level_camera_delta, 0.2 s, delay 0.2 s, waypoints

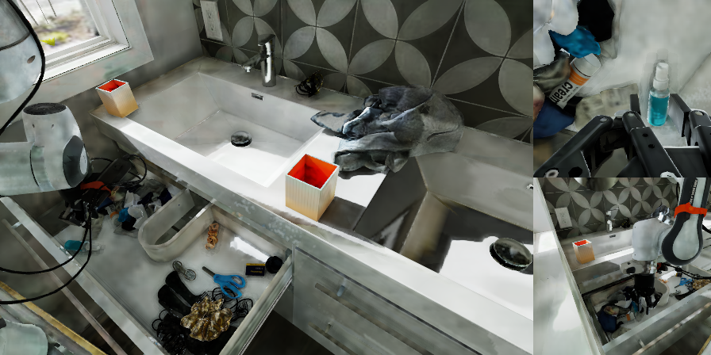R -514 600 465, -21 98 -5, -14 -8 -99, 29. Camera 444, -4 71 71, 100 5 0

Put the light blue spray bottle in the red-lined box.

R497503496497497501499
